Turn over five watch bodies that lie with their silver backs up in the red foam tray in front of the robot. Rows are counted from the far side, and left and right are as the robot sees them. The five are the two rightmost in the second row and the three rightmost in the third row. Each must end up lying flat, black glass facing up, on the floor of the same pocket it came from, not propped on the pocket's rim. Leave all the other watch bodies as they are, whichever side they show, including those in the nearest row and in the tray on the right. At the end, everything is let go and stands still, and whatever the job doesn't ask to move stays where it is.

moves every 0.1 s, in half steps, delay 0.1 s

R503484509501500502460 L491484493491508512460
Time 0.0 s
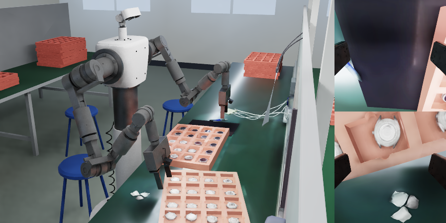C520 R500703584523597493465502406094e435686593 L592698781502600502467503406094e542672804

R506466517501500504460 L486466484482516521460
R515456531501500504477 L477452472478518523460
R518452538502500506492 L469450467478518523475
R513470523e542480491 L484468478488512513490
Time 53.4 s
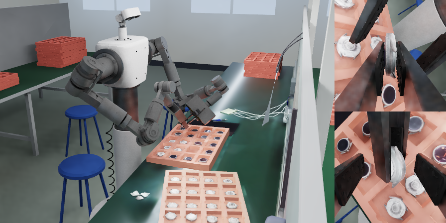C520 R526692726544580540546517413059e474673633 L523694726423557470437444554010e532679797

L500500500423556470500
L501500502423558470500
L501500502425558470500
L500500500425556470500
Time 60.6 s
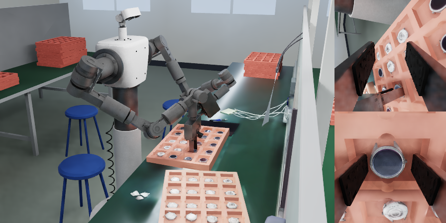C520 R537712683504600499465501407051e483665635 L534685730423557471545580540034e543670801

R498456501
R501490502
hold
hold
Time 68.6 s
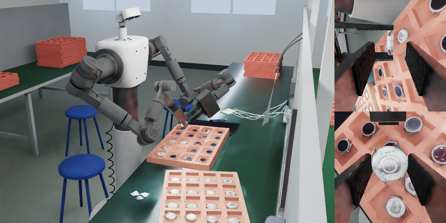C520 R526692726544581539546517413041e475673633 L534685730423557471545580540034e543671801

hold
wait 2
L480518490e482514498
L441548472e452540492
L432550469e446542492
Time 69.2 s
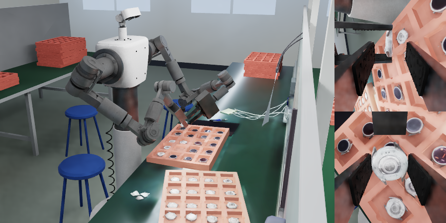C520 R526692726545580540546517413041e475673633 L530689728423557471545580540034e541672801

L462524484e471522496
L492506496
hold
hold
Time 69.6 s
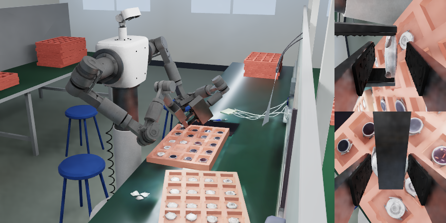C520 R526692726545580540546517413041e475673633 L523694725423557471544580540034e535677800

hold
L500500500500500500473
L500500500500500500473
L500500500500500500491
hold
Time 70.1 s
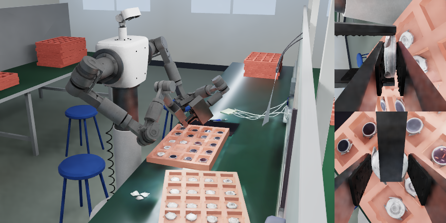C520 R526692726545580540546517413041e475673633 L523694725423557471544580540010e535677800

hold
hold
R500500500500500500519
R500500500500500500519
R500500500500500500506
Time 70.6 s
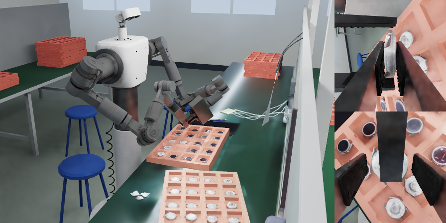C520 R526692726545580540546517413056e475673633 L523694725423557471544580540010e535677800

hold
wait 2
L500500500534474513500
L500500500569448526500
L500500500574442529500
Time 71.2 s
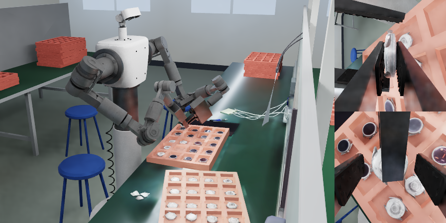C520 R526692726545580540546517413059e475673633 L523694725423557471531573561010e535677800

L498500501574442529500
L500500500577444530500
L500500500577444530500
L500500500574444529500
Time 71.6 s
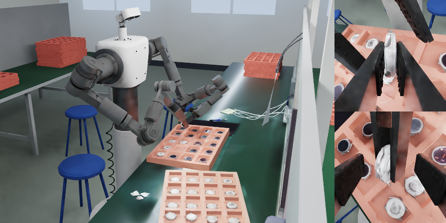C520 R526692726545580540546517413059e475673633 L523694725423557471483526595010e534677799

L500500500575442530500
L500500500577442530500
L500500500577444530500
L500500500577444530500
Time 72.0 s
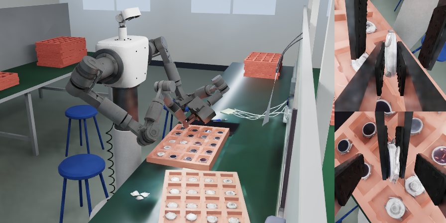C520 R526692726545580540546517413059e475673633 L524693725423557470444463574010e533678797

L499500498574444529500
L500500500574444529500
L498500501577442530500
L498500501577442530500
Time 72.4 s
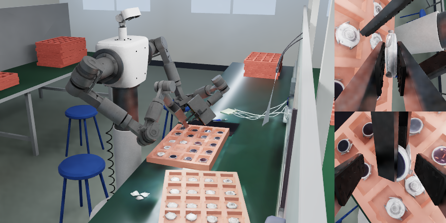C520 R526692726545580540546517413059e475673633 L524694725424557470438422510010e532678796

L500500500577444530500
R500500500500500500475 L500500500541470515500
R500500500500500500475 L499498498505494502500
R500500500500500500492
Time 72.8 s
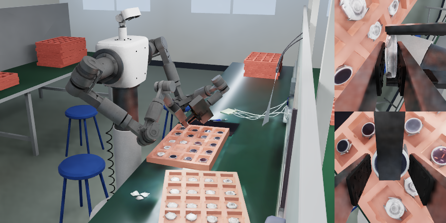C520 R527692726545580539546517413042e475673633 L524694726424558471455420460010e531679794

R498500501501500502494
R500500500500500500494
R500500500500500500494
R500500500500500500504
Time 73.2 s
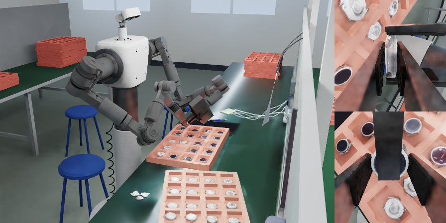C520 R527692726545580539547517413041e475673633 L524694726424557470456420460010e531679794

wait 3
L500500500500500500512
L500500500500500500512
L501502502500500500505
L500500500
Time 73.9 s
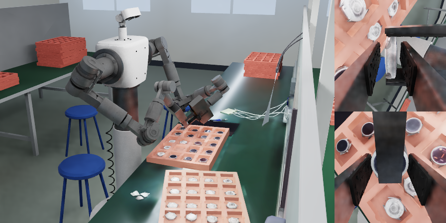C520 R527692726545580539546517413041e475673633 L524694725424557470456420460022e531679794

hold
hold
L513492506500500500512
L525482510500500500512
L532474512
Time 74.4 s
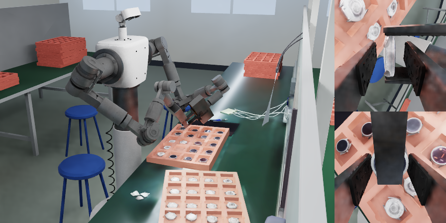C520 R527692726545580539546517413041e475673633 L525692726424557470456419460032e532678794

L537472514
L536474512
L534474513
L520484508
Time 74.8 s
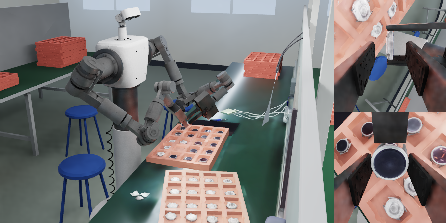C520 R527692726545580539546517413041e475673633 L532687729424557470456420460034e537674795

L505496502
hold
hold
R503506490499506504500e499500503
R510524462495522517500e499500509
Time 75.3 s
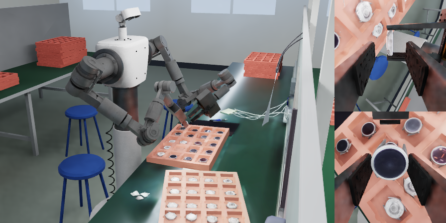C520 R526692726544581539546517413041e475673633 L534685729424557470456420460034e540672795

R510540428490540531500e502496516
R502550406487554541500e502496523
R485552395483562547500e501496525
R467546397482562549500e501494525
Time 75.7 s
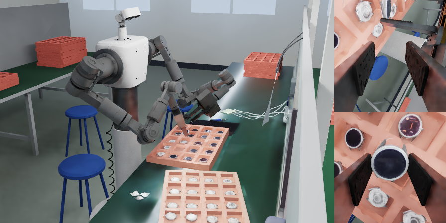C520 R527701709532593519510517402041e475672636 L534685729424557470455420460034e540672795

R454532413482556545500e502494523
R455520433485544535500e500496517
R469508462490524520500e500498511
R486502486496510508500e499500504
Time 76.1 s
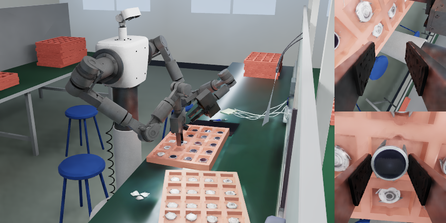C520 R519708692507600500471502404041e475671640 L534685729424557470455420460034e540672795

hold
hold
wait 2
R502506499
R501512497
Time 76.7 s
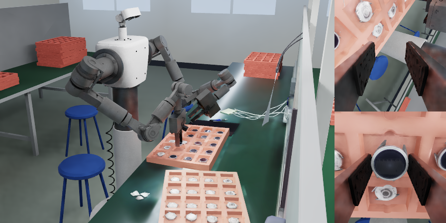C520 R518708691505600499468501405041e475671641 L534685729424557470455420460034e540672795

R501514497
R501516497
R502518499e504500482
R502520499e506498481
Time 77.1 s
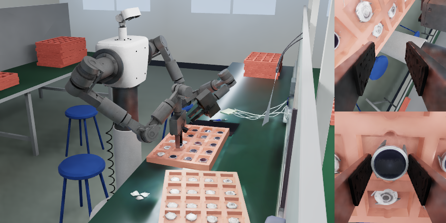C520 R518711691505600499468501405041e474672640 L534685729424557470455420460034e540672795

R501516497
R499516498
R500514500
R500514500
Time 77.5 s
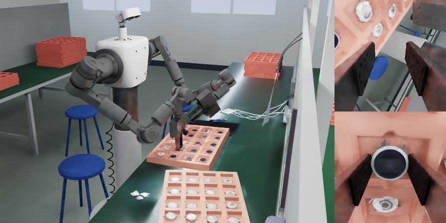C520 R518714691506600499468501405041e474673637 L534685729424557470455420460034e540672795

R502510499e506498487
R502508499e509494484
R502504499
hold
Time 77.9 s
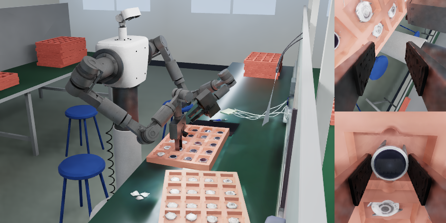C520 R518716691505600499468501405041e475673636 L534685729424557470455420460034e540672795

R502502499500500500514
R501502497500500500511
hold
hold
